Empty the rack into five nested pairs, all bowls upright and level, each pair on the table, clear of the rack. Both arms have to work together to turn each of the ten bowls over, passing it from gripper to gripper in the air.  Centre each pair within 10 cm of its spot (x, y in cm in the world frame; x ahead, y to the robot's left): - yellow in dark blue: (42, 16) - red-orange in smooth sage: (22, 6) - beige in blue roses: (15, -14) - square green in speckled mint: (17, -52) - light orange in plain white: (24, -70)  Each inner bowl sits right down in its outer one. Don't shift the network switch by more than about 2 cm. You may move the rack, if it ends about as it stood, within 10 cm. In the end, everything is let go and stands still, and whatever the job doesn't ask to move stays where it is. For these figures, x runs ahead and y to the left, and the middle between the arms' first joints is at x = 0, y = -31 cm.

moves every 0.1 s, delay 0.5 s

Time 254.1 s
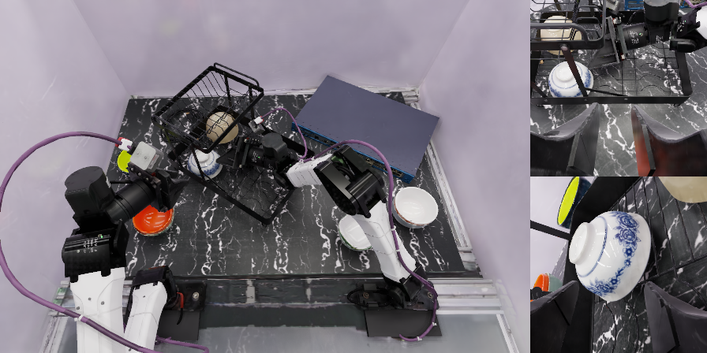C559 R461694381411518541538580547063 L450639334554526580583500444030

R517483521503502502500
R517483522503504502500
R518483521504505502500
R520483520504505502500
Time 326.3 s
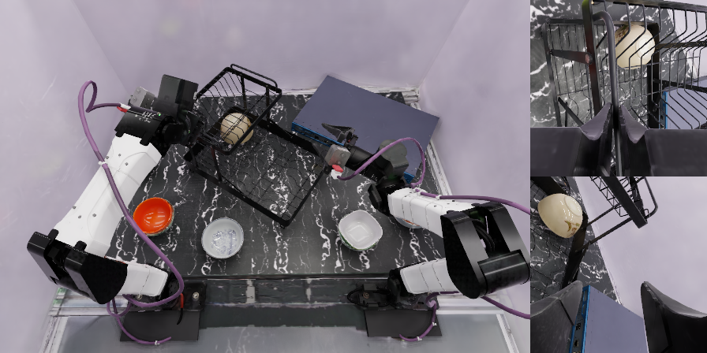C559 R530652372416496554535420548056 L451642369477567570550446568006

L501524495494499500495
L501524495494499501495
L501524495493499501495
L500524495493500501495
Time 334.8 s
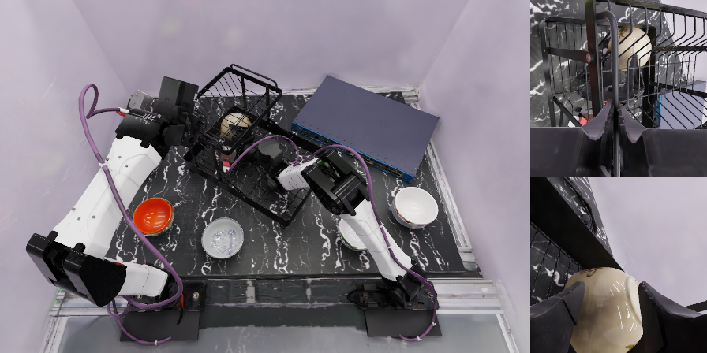C559 R463687403416493553532414539052 L451642369476567571546443569006

R491503508 L500524495492500502495
R490506507 L501524495492500501495
R491506507 L501524495492500501495
R490505507 L501524495492500501495
R491507508498500498500 L501524495492500502495
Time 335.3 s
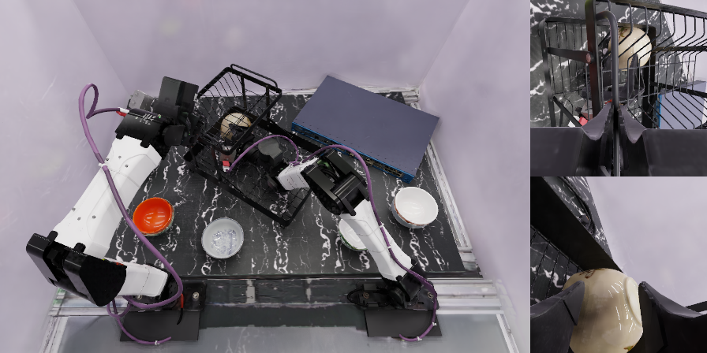C559 R462686403416492553533414539052 L451642369476567571546443569006

R491509509497501497500 L500524495492500502495
R493513510496501496500 L501523495492500501495
R493514510496502496500 L501524495492500501495
R497514510496504496500 L501524495492500501495
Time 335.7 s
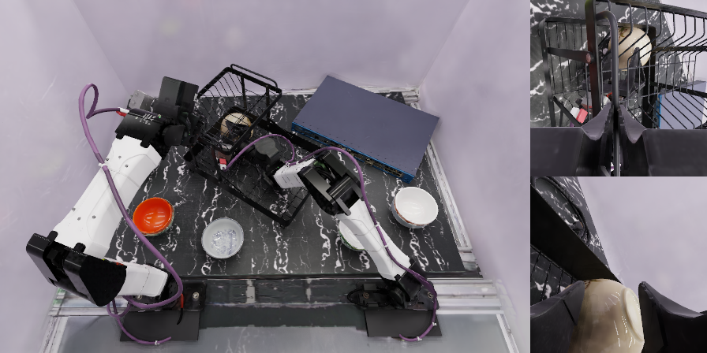C559 R459685406416488553536414536052 L451642369476567571546443569006

R501514511496506496500 L500524495492500502495
R505513511496507496500 L501524495492500502495
R507511512496507496500 L501524495492500501495
R508510512497507496500 L501523495492500501495
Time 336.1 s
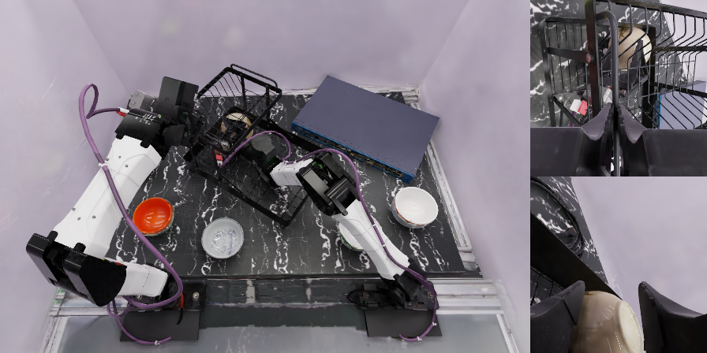C559 R456684409416486553537414535052 L451642369476567571546443569006

R509510513497507496500 L501524495492500502495
R509510512497507496500 L501524495492500502495
R509511512497507496500 L501524495492500501495
R510512512497506496500 L500524495492500501495
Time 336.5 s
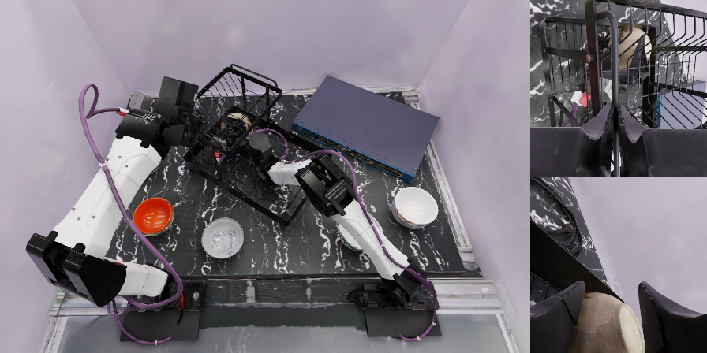C559 R456684411419487556538414535052 L451642369476567571546443569006

R511512513498506496500 L501524495492500502495
R511513512498505496500 L501524495492500502495
R511513511497505496500 L500524495492500502495
R511514511497505495500 L501524495492500501495
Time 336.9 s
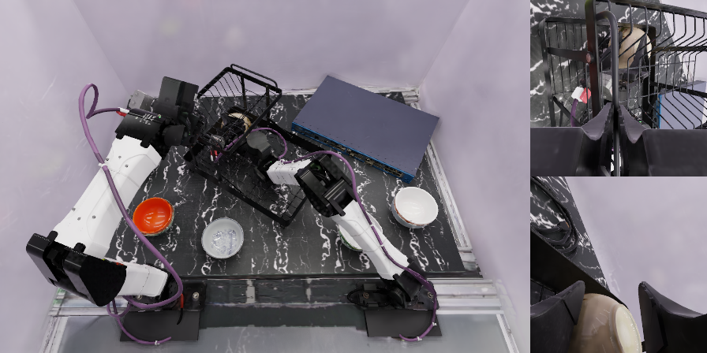C559 R456683412421487559539415534052 L451642369476567571546443569006

R511514511497505495500 L501524495492500502495
R511514511497505495500 L501524495492500502495
R511514511497505495500 L501524495492500501495
R511514510497504495500 L500524495492500501495
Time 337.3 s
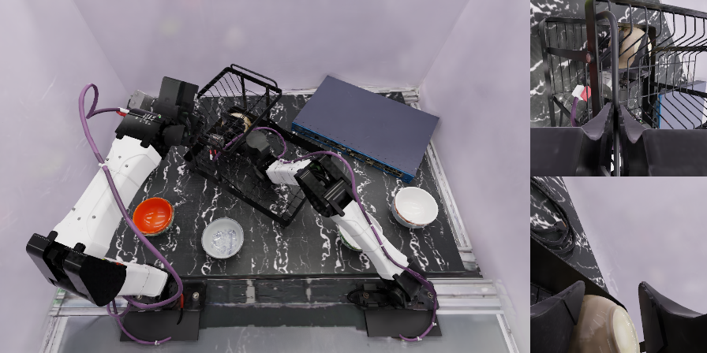C559 R456683413421486560540415533052 L451642369476567571546443569006

R511513510497504496500 L501524495492500502495
R511513509498504496500 L501524495492500502495
R512513508497504496500 L500524495492500502495
R515512508497504496500 L500524494492500502495
R517511505496505495500 L500524494492500502495
R516507498497503496500 L500524494492500502495
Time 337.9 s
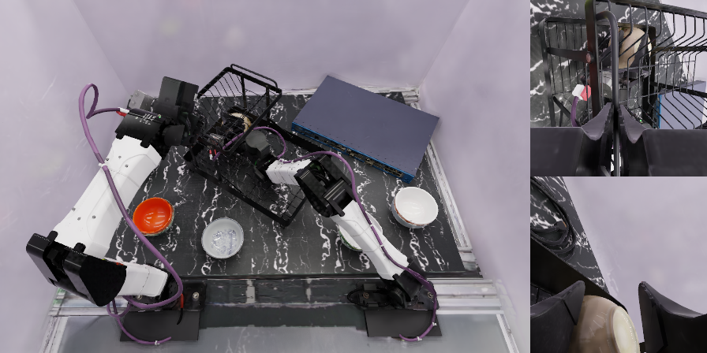C559 R456683413421487560540415533052 L451642369476567571546443569006

R519506496497503495500 L499523493492500502495
R520502495497503495500 L499522493492500502495
R520496495498504496500 L497522492491499502495
R521490496499504497500 L497522491491499502495
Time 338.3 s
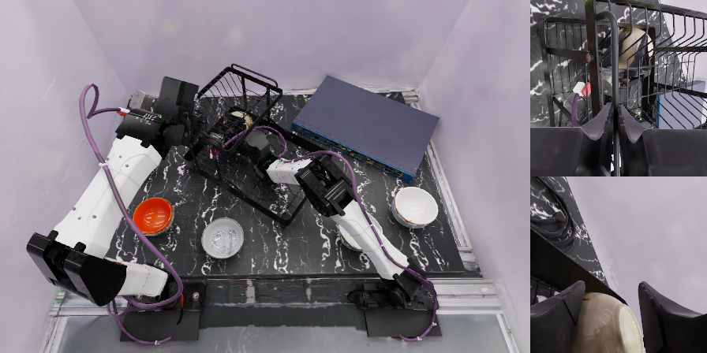C559 R457684414423489562539414533052 L451642370477566571546443568006

R521487497499505498500 L496522491491499502495
R521486497500505498500 L496522491490499502495
R522486498500505498500 L496522491490499502495
R523486499500505498500 L496522491490499502495
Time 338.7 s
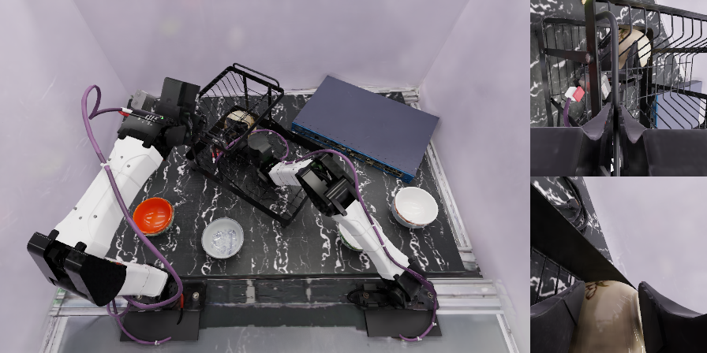C559 R460689412423496563534413536051 L452642371477565572546442567006

R524486499500506498500 L496522490490499502495
R525486500500506498500 L496522490490499502495
R526487500501506498500 L495522490490499503495
R526487501501506498500 L495522490490499503495
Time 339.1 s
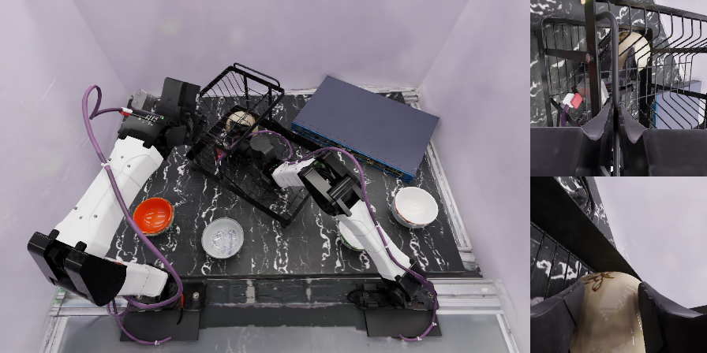C559 R463691410423500564531413538051 L452642371477565572546441567006

R527487501501506498500 L495522490490499502495
R527487501500506498500 L495522490490499502495
R528487501500506498500 L495522490490499502495
R529487502500507498500 L495522490490499503495
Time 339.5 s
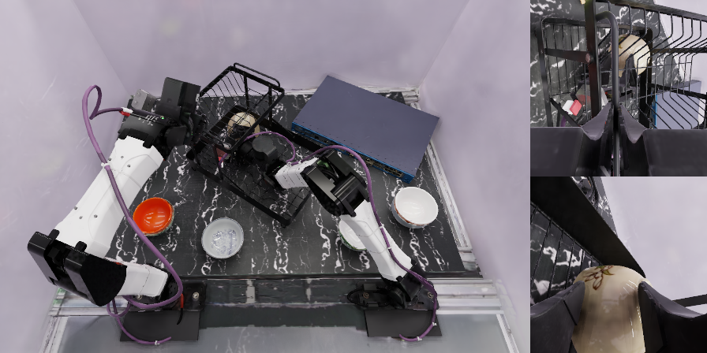C559 R466691407424504565529413539051 L452642371477565573546441567006

R529487502500507498500 L495522490490499503495
R529487502500507498500 L494522490490499503495
R521487498501506498500 L495522490490499503495
R514488493501506499500 L495522490490499503495
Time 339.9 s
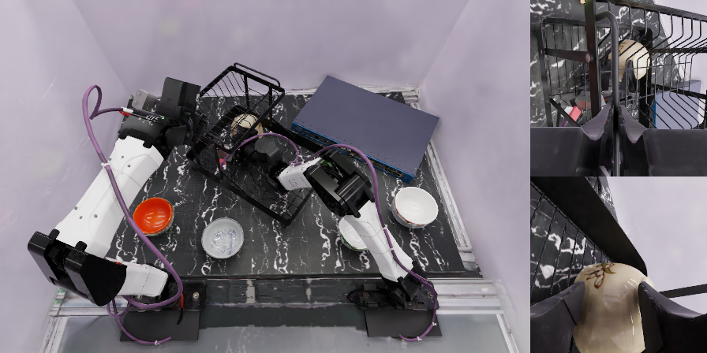C559 R469691405426508566527412540051 L452642371478565573546441567006

R510487495502505500500 L495522490490499503495
R507487491502505501500 L495522490490499502495
R504487488502504502500 L495522490490499502495
R502486485502503502500 L495522490490499502495
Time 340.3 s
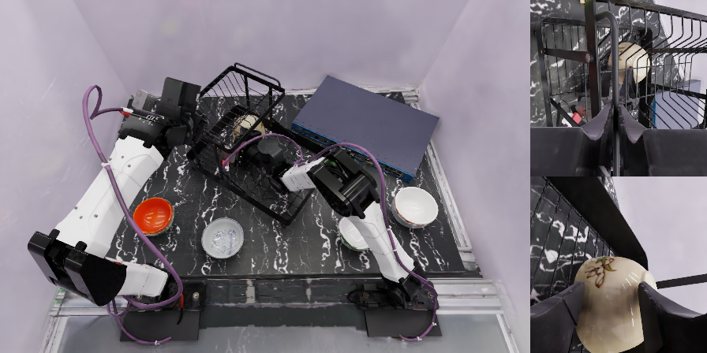C559 R472692403427511567524412541051 L452642371478565573546441567006

R499485484501502503500 L495522490490499503495
R497484486501500503500 L494522490490499503495
R497483484501498504500 L494522490490499503495
R497483482502497504500 L495522490490499503495
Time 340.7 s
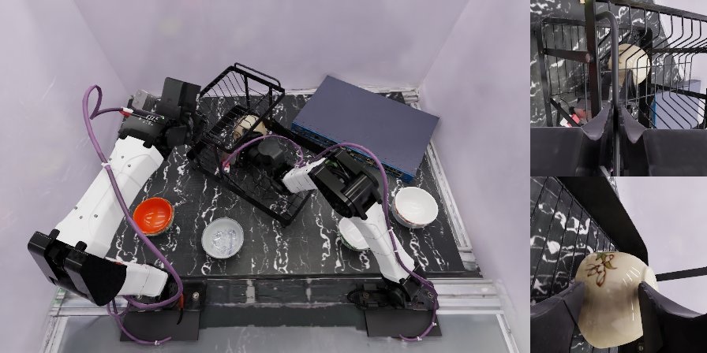C559 R474692402429513570523411540051 L452642371478565573546441567006

R497483480502496504500 L495522490490499503495
R496482479502495505500 L495522490490499503495
R492482480502494505500 L495522490490499502495
R490481481502493505500 L495522490490499502495
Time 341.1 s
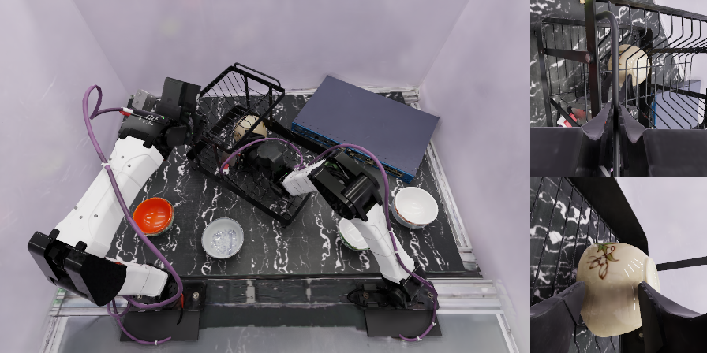C559 R476693401433514573524411539051 L452642371478565573546441567006

R488481483502493506500 L495522490490499502495
R487481483502493506500 L495522490490499503495
R487480484502493506500 L494522490490499503495
R486480484502493506500 L494522490490499503495
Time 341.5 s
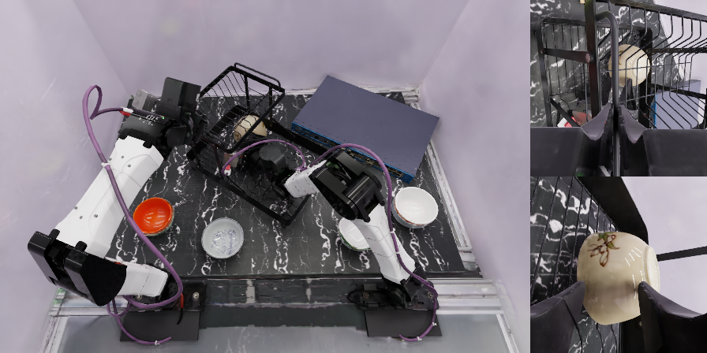C559 R479693400436515575524411538051 L452642371478565573546441567006

R487481486502493506500 L495522490490499503495
R488480490503494506500 L495522490490499503495
R488480493503495506500 L495522490490499503495
R491481496503497505500 L495522490490499502495
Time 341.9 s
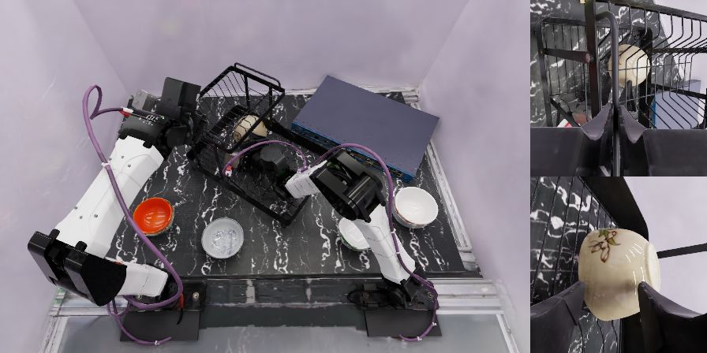C559 R480693400436515575524411538051 L452642371478565573546441567006

R495487499503499503500 L495522490490499502495
R499493501 L495522490490499502495
R500499502 L495522490490499503495
R501502502 L494522490490499503495
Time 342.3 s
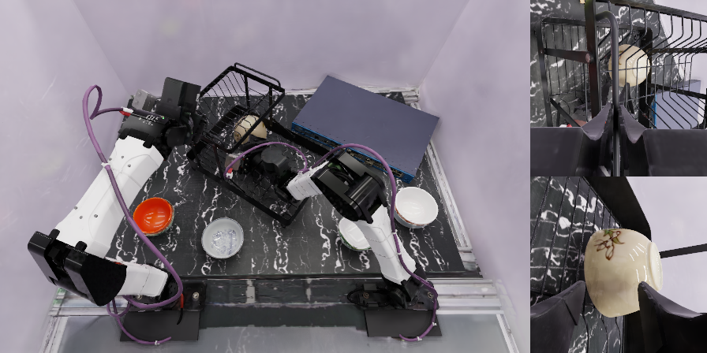C559 R479693397434515573524411540051 L452642371478565573546441567006

R501502502 L494522490490499503495
R501502502 L495522490490499503495
R501502502 L495522490490499503495
R501502502 L495522490490499503495
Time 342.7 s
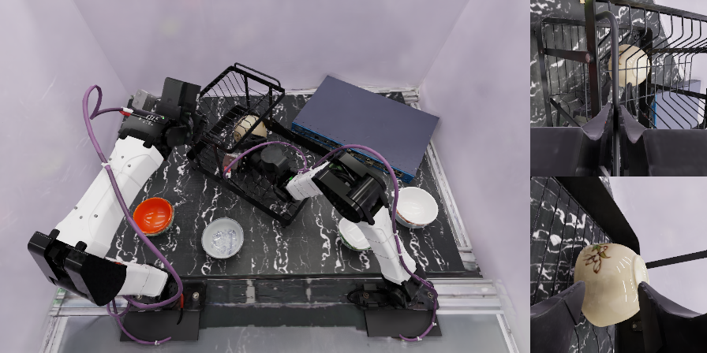C559 R477688396431510572527411538051 L452642371478565573546441567006

R500502501 L495522490490499502495
R500502501 L495522490490499502495
R500502501 L495522490490499502495
R500502501 L495522490490499503495
R500502501 L494522490490499503495
R500502501 L494522490490499503495
R500502501 L495522490490499503495
R500502501 L495522490490499503495
R498502505498495500507 L495522490490499503495
R496503509497490500507 L495522490490499502495
R492506510497490500505 L495522490490499502495
R492511512497493500500 L495522490490499502495
R491517511497496500500 L495522490490499503495
R488525508497497499500 L494522490490499503495
R489526507497498499500 L494522490490499503495
